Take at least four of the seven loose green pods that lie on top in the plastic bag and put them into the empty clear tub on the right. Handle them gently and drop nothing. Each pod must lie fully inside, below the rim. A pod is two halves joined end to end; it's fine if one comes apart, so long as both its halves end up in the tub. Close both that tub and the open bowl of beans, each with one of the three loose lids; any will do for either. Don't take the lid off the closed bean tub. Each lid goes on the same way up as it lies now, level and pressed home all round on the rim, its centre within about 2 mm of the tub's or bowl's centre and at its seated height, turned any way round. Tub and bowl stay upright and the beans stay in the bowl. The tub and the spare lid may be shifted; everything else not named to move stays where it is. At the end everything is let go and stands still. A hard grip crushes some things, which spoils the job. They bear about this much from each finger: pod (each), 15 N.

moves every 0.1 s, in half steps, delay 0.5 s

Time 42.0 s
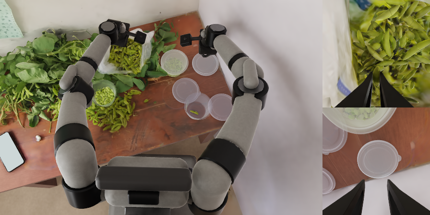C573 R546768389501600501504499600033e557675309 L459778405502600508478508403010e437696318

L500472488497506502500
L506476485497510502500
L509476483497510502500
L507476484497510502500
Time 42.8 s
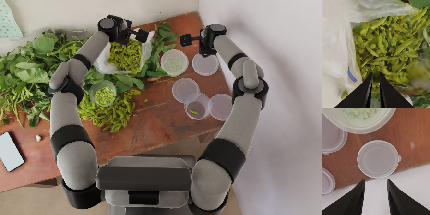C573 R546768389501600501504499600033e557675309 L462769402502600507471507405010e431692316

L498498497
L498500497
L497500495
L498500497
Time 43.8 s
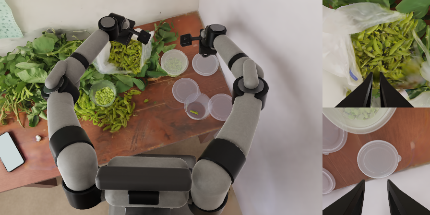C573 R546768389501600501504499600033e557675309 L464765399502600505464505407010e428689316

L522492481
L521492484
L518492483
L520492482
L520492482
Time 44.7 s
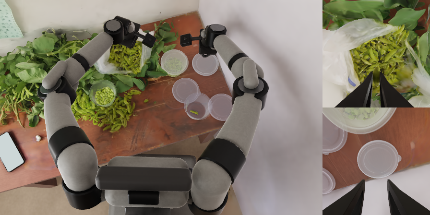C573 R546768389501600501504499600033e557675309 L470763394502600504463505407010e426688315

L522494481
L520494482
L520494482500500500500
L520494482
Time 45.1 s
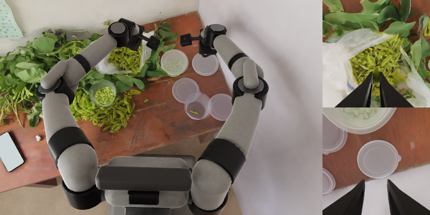C573 R546768389501600501504499600033e557675309 L474761391501600503463504407010e426687315

L520494482
L520494482
L522496481498500501500
L523498480
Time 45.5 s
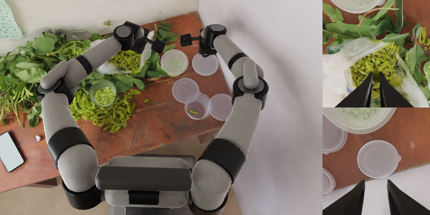C573 R546768389501600501504499600033e557675309 L479760387502600503462504407010e425687314

L523498480
L530496476
L530496479502502499500
L526496481
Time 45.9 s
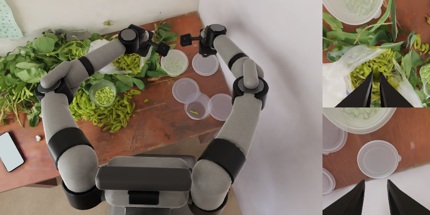C573 R546768389501600501504499600033e557675309 L483759383501600503462503408010e426686314

L527496483
L527496483
L529496482500502500500
L529498482
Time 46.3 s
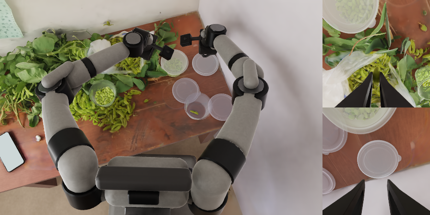C573 R546768389501600501504499600033e557675309 L486759379501600502462503408010e426686314

L529498482
L530498479
L529500477
L529500477
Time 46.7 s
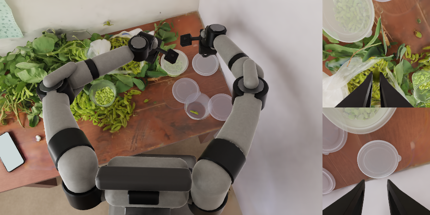C573 R546768389501600501504499600033e557675309 L490758375501600502461502408010e427685315

L528498480
L529498482
L529498482
L530500479500502500500
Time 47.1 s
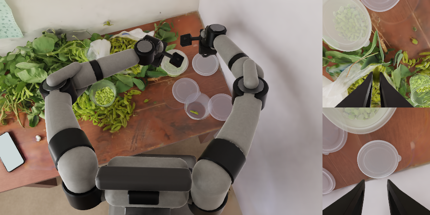C573 R546768389501600501504499600033e557675309 L495758372500600502461502408010e429686315

L528498480
L528498480
L528498480
L530500479
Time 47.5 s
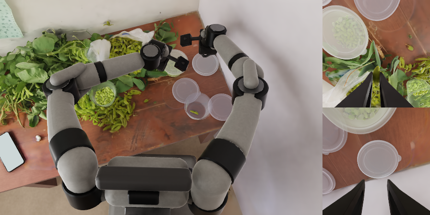C573 R546768389501600501504499600033e557675309 L500758368500600502461502408010e431686316

L528500480
L528500480502502499500
L526502481
L528504480
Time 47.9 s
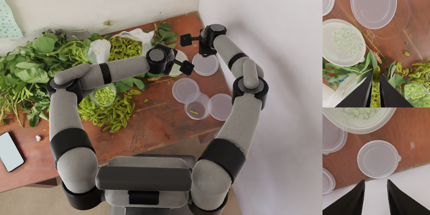C573 R546768389501600501504499600033e557675309 L504758364500600502460502408010e433686316

L528504480500502500500
L529504482
L529504482
L527506483
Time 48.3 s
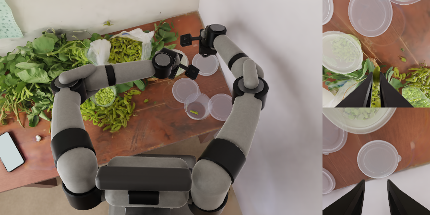C573 R546768389501600501504499600033e557675309 L509759360500600501460501409010e436687317

L527506483
L525508484
L526508485
L528510484
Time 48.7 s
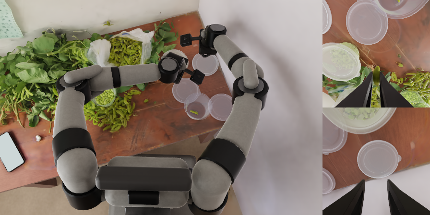C573 R546768389500600501504499600033e557675309 L513759356500600501458500409010e439688317

L526510485503502498500
L526512485
L525510488
L527510487
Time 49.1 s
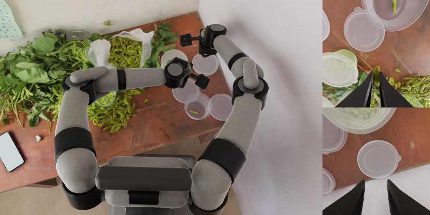C573 R546768389500600501504499600033e557675309 L518760351499600500458500409010e442689318

L526510485
L526510485
L526510485
L527510487502500499500
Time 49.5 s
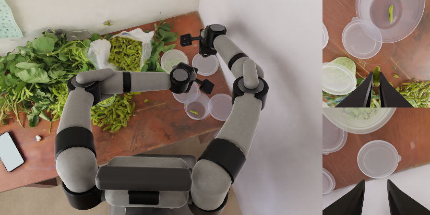C573 R546768389501600501504499600033e557675309 L522763348499600500457500410010e445690318

L527510487
L526510485
L525510484
L526510485
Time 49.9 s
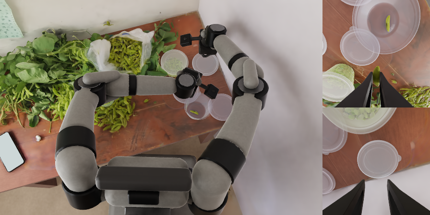C573 R546768389501600501504499600033e557675309 L526765344499600500457500410010e449692318

L525510488
L524516489503502498500
L522520490
L519522489
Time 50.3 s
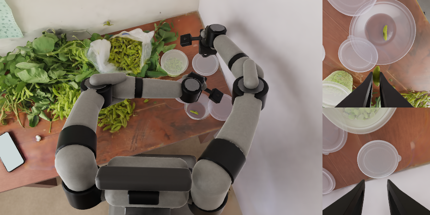C573 R546768389501600501504499600033e557675309 L531767340499600499456499410010e453694318

L522520490
L522520490
L522520490
L520520491
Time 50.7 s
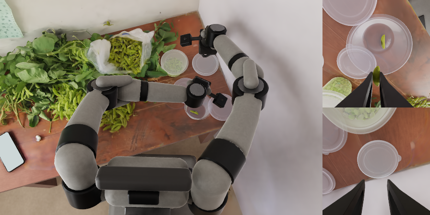C573 R546768389501600501504499600033e557675309 L534770337499600499456499410010e457696317

L514522497
L508526502
L505530504
L505530502
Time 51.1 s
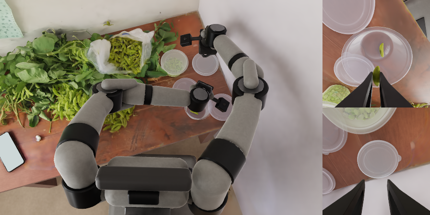C573 R546768389501600501504499600033e557675309 L537774334499600499455499411010e460700316

L507528501
L508528502
L506524503
L508524502
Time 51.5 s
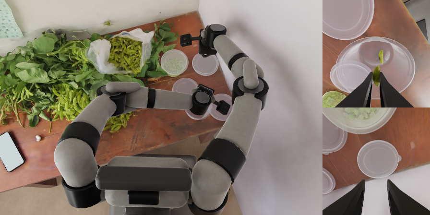C573 R546768389501600501504499600033e557675309 L538779334499600499456499410010e462703315

L508526502
L506522503
L505516502
L508514502
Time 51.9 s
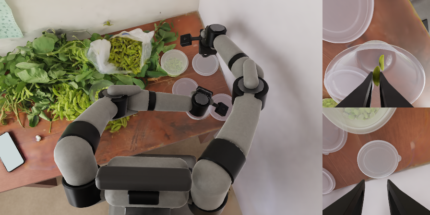C573 R546768389501600501504499600033e557675309 L538785334499600499457499410010e463706313

L508510502503502498511
L508506502502502499510
L509498504503500498507
L508494502
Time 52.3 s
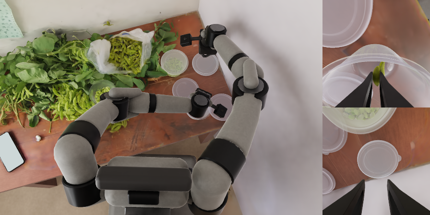C573 R546768389501600501504499600033e557675309 L538790333499600499457499410010e463709312

L506482503
L503472505
L505466504
L497482504
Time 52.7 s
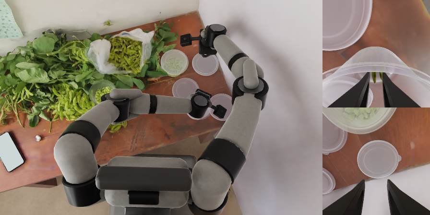C573 R546768389501600501504499600033e557675309 L538792333498600499456498410019e464710312

L497482504
L497476502
L499466503
L499466503
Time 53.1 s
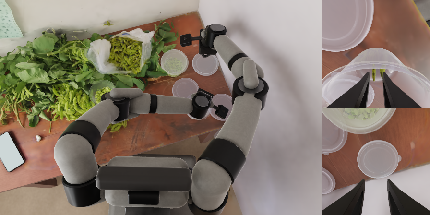C573 R546768389501600501504499600033e557675309 L540789333500600500455500411020e464709312

L499468503
L499470503
L499472503
L499472503
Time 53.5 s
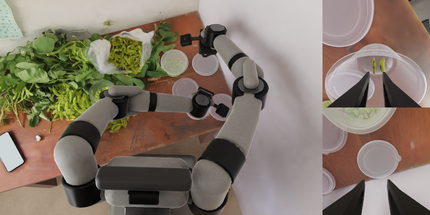C573 R546768389501600501504499600033e557675309 L540784333500600500455500411020e463706313

L497470504
L499468503
L499468503
L499468503
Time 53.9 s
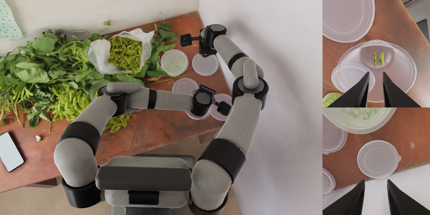C573 R546768389501600501504499600033e557675309 L540778333500600500455500411020e462703315

L499466503
L499470503
L499484503
L498494501
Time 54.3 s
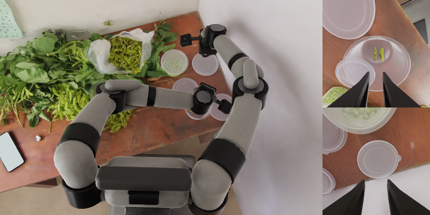C573 R546768389501600501504499600033e557675309 L540773333500600500455500411020e462699316

hold
hold
hold
L490496508499496498500
